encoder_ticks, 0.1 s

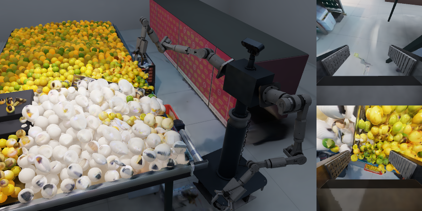R joints -66 24 135 -80 60 138 -18, 506 -679 274, 20 -4 -98, 15 -99 7, 81. L joints 88 95 -78 -88 16 41 -41, 536 437 -197, 75 0 -66, 1 -100 2, 81. Torso joints 58. Base. Head 0 24. Camera 1271 1063 1150, -39 -73 -56, -88 48 0
1294,2326,3589,1138,2734,3620,1848,81,3049,3134,1159,1047,2234,2511,1587,81,58,0,0,2048,2048,2326

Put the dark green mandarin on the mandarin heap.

1294,2326,3590,1138,2734,3620,1848,81,3049,3134,1159,1046,2234,2511,1587,81,71,0,0,2048,2048,2326
